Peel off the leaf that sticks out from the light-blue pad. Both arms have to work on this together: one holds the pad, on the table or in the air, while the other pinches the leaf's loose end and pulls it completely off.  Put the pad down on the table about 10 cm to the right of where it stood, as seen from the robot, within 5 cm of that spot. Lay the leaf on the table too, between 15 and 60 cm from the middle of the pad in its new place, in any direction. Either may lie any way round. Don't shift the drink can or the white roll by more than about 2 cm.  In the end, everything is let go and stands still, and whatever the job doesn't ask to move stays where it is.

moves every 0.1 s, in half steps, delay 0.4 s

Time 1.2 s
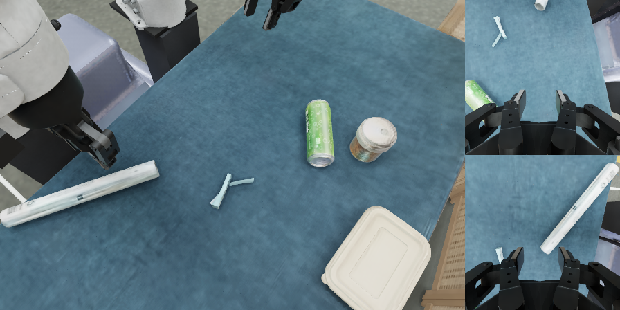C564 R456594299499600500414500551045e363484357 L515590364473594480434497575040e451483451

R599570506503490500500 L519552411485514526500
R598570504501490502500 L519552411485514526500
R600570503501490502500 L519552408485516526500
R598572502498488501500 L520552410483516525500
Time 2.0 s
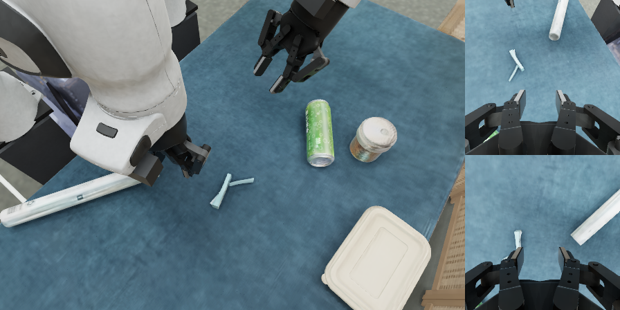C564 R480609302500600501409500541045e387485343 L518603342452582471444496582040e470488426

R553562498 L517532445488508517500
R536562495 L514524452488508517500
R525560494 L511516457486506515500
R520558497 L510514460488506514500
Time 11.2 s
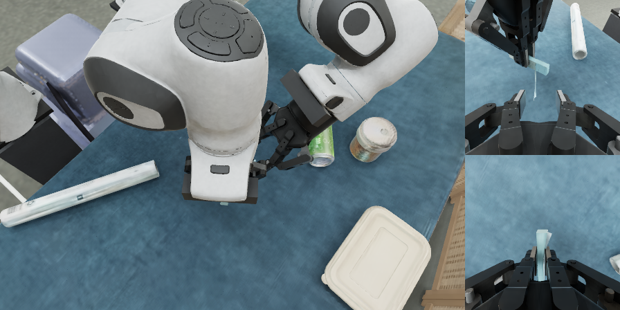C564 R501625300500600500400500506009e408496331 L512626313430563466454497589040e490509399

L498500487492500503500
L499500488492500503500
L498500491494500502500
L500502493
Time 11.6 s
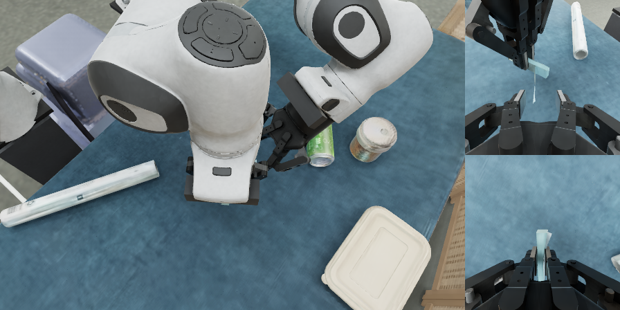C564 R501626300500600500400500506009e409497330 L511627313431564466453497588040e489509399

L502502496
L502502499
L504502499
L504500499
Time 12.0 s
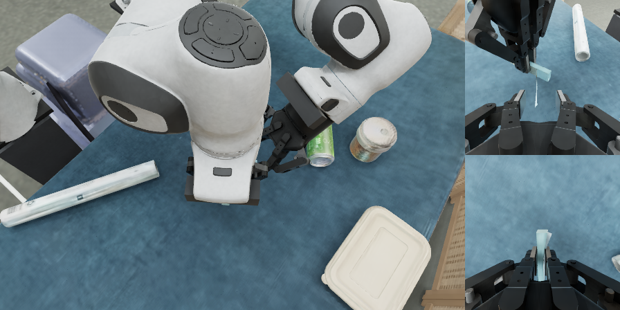C564 R501626300500600500400500506009e409497330 L511626312431562464453499588040e489509398

L504498499
L503498498
hold
hold
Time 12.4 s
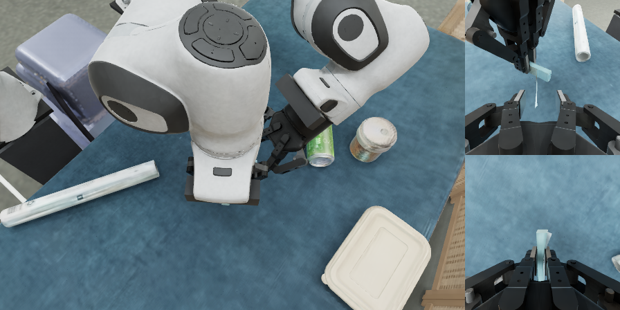C564 R501626300500600500400500506009e409497330 L511627311430562464453499588040e490510398

hold
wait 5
L500502500500500500460
L500502500500500500460
L500502500500500500461
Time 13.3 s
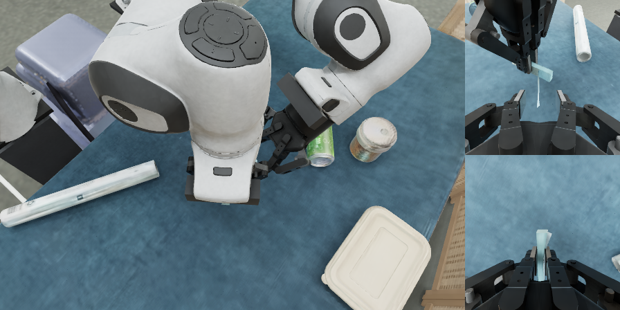C564 R501626300500600500400500506009e409497330 L511626311430562463453500588040e490510398

L500500500500500500478
L500500500500500500493
hold
hold
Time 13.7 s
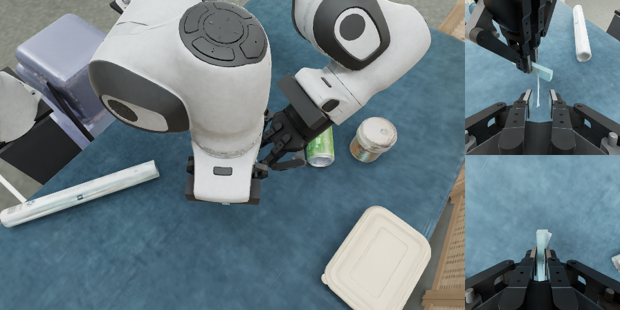C564 R501626300500600500400500506009e409497331 L511626311430562463453500588015e490510398

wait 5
L509500508
L518500514
L526500521
L532500526
L528502531
L525502537
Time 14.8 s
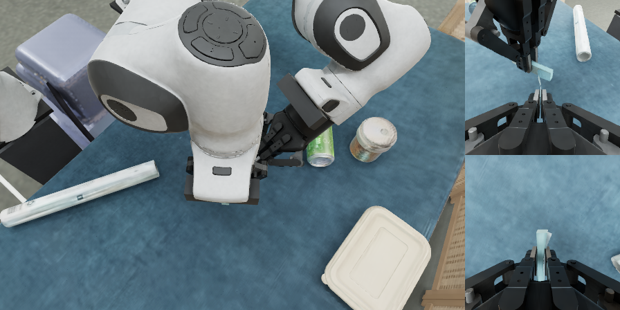C564 R501626300500600500400500506009e409497331 L511626311430562463453500588002e490510399

R486506485 L513506548501494502498
R470512470 L503508558503486500498
R451518451 L489514573501478502498
R437522439 L479512583500470500498
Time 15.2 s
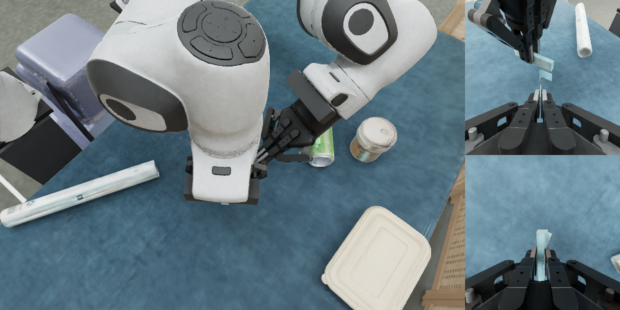C564 R501625300500600500400500506009e409496331 L516627313432562461451500587002e491510400

R435522439 L473504585499470498498
R435530439 L469504585500468497498
R439536445 L470504580500468497498
R452536456 L474502569500472497498
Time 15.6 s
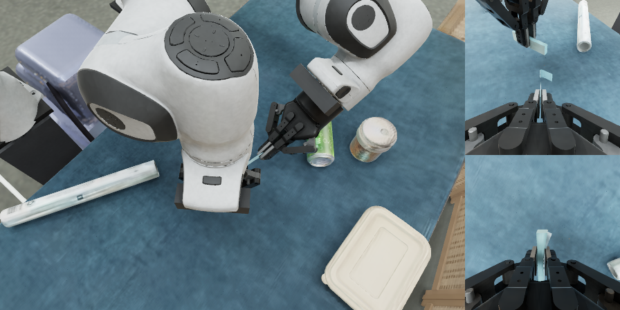C564 R497627296499600500400499507009e408496330 L518630319434561457445499584002e492509401

R469544471 L478514554499482498498
R486548485 L483522540499490498498
R498552494 L487528527
R505554496 L490528520
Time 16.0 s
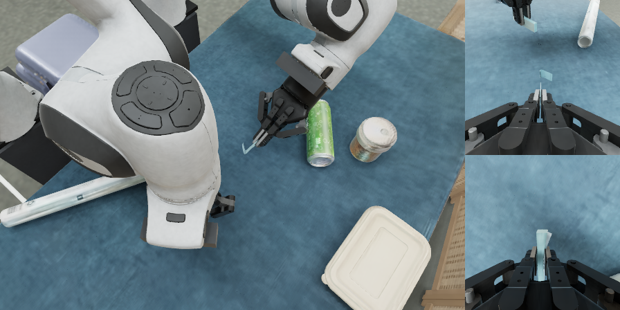C564 R487631287499600500400499507009e406496328 L516634328441561447433499574002e490504406

R507548492 L492526516
R508544491 L494526512
R510540490 L494524509
R510536490 L496522508
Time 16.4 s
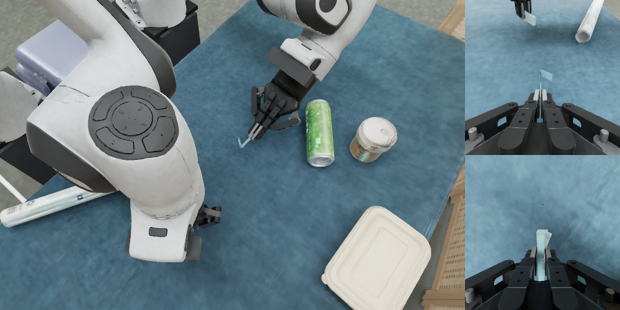C564 R483635285500600500400500508009e405496326 L514637333444562444429499570002e489503407

R510536490 L498522507
R510536490 L498520504
R512534489 L500518503
R513530490 L500512500
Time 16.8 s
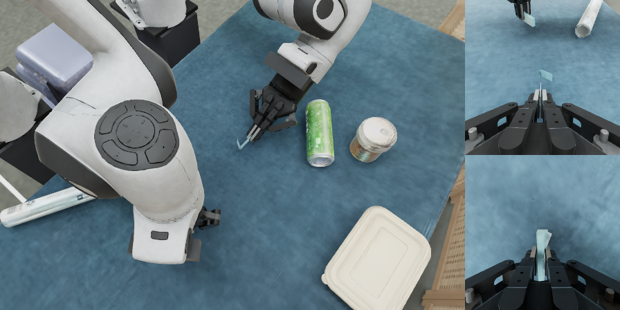C564 R483640285500600500400500508009e408498324 L514641334445562444428499570002e491505406

R513524490 L502508499
R513520490 L502504499
R514518489
R514518489
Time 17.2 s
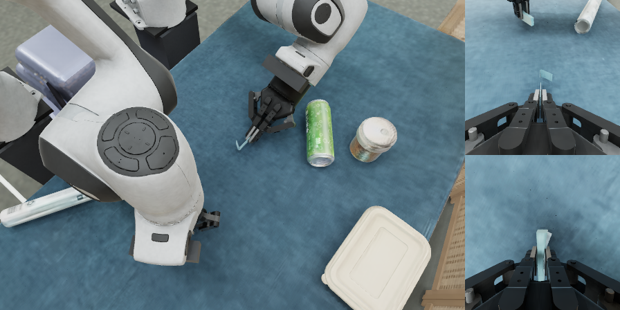C564 R483642285500600501400500508009e409499323 L513643335445562444428499570002e491506405

R513516490
R510514490
R507510492
R504504495
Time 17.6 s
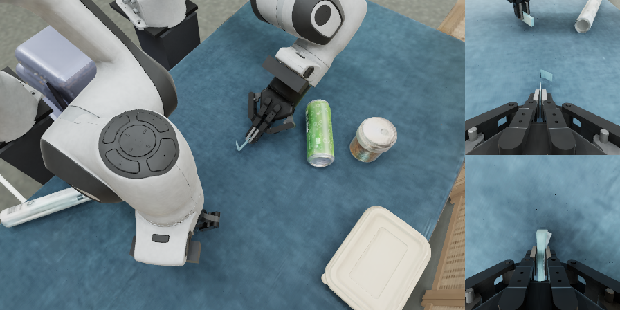C564 R483643285500600501400500508009e409500323 L513644335445562444428499570002e492506405

hold
R499494498
R497494500
R496494501
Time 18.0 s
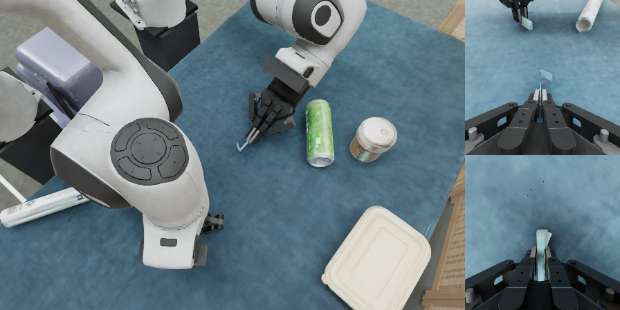C564 R484646284500600500400500506009e411502321 L514644335445562444428500570002e492506405

R496496501
R497496502
R497496502
R496496505
R496496505
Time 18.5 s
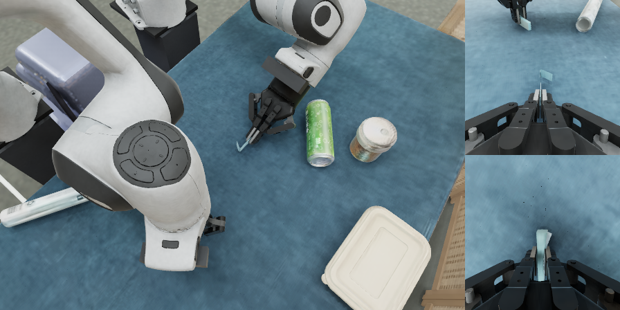C564 R485646284500600500400500506009e412502321 L514644335445562444428500570002e492506405

R496494505500500500531 L498498501500500500533
R496494505500500500531 L498498501500500500533
R495492504500500500531 L500496503500500500532
R495490504500502500521 L500494503500500500519
R494468502500502500509 L506472508500500500507
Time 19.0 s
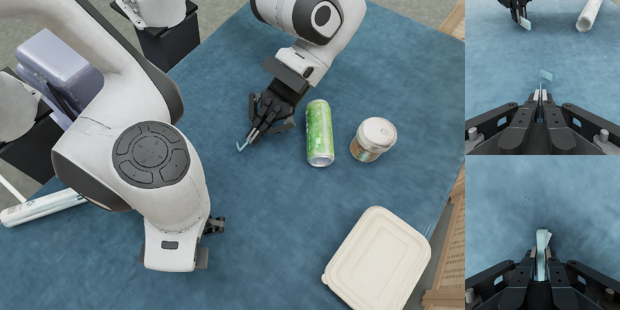C564 R484646283500600500400500506009e411502321 L514644335445562444428500570002e492506405

R492448503 L514450515
R492418506 L521418524
R490396507 L525390534
R489400508 L517390537
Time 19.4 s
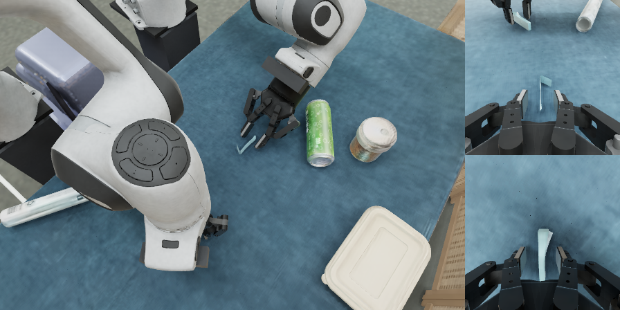C564 R485645283500600500400500505040e411501321 L514644335445562444428500570035e492506405

R488416511 L510400537
R488450514 L498432531505502504500
R488480517506502501500 L489462526506502505500
R490500517508502501500 L484482522506504505500
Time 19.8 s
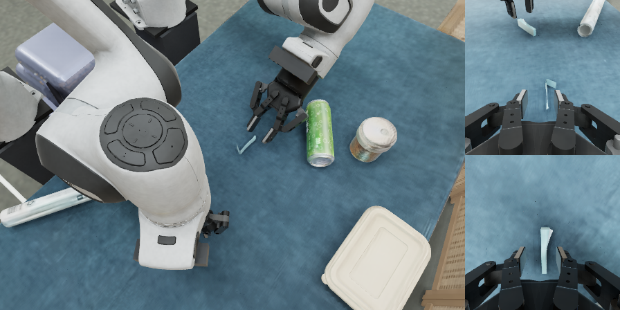C564 R486637282501600499400501505040e407498324 L517639335446562442428502569035e491504408

R492508516508502501500 L484492519506504505500
R496508515508502501500 L488492517506504505500
R498506514507502500500 L489490516506504505500
R500504510507500500500 L493490510504502505500
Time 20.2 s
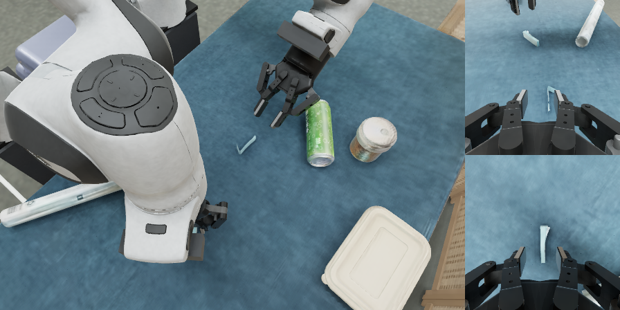C564 R485626282500600496400501505040e401493328 L520627337448562441427503568035e486498414

R500502507 L496490508
L498492504
L498494501
hold
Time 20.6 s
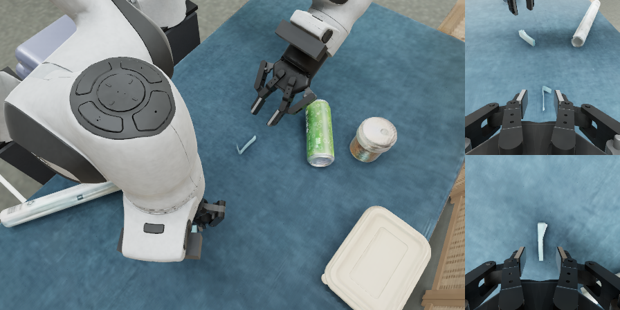C564 R484626283500600499400500506040e401493328 L519627339446562443428501569035e486497414

hold
hold
L499504498
hold
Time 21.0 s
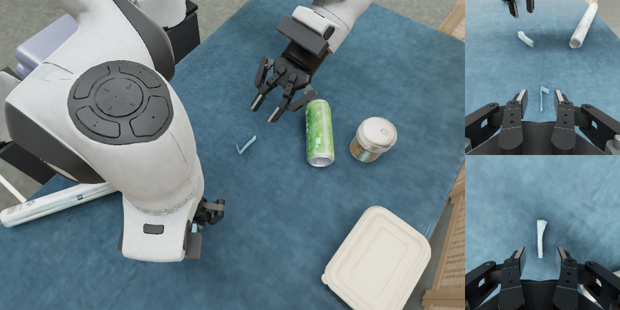C564 R484627284500600500400500506040e401493329 L519626340445561443428500569035e486497415

hold
hold
hold
hold
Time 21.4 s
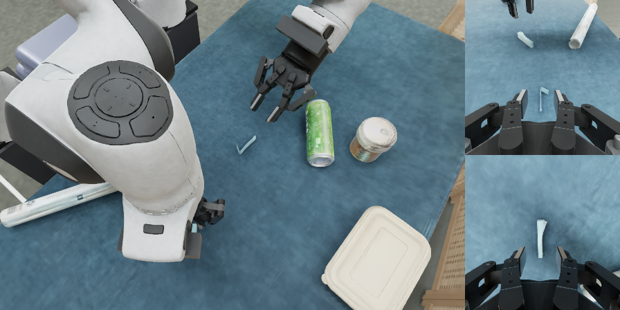C564 R484627284500600500400500506040e401493328 L518626340445561443428500569035e485497415

hold
hold
hold
hold
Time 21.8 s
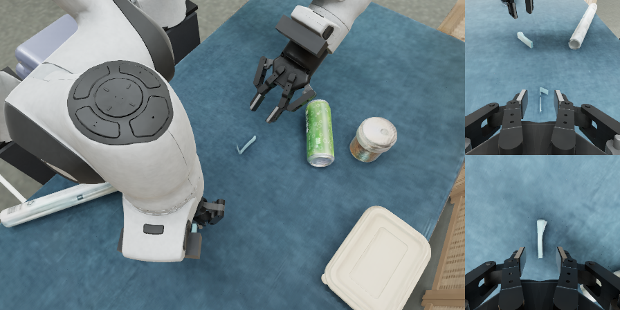C564 R484627284500600500400500506040e401493328 L518626340445561443428500569035e485497415

hold
hold
hold
hold
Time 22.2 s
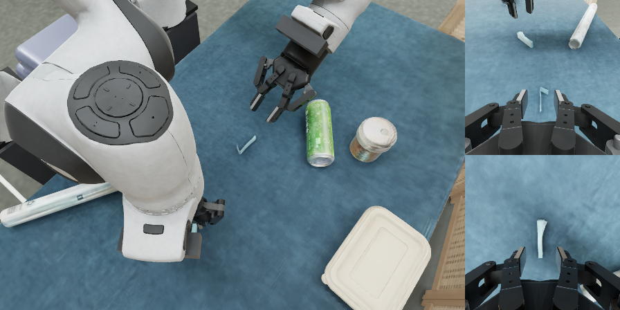C564 R484627284500600500400500506040e401493328 L518626340445561443428500569035e485497415

done
